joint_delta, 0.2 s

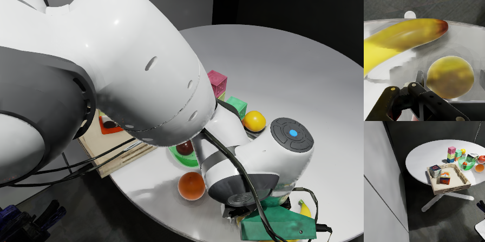R joints -33 43 3 -108 7 151 -76, 542 -305 29, 5 8 -100, -64 77 3, 76. Camera 162 -402 746, 54 42 -73, 62 -79 0

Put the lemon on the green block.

R499512502501502527498501
